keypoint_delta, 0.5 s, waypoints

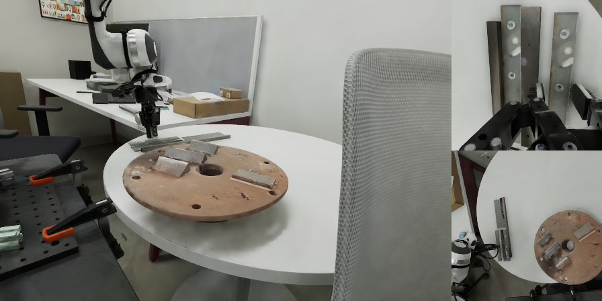R -237 273 853, 18 96 -22, -61 28 74, 33. Camera 298, 3 34 94, 100 -9 0

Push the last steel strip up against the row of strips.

R501508502496501505502498499
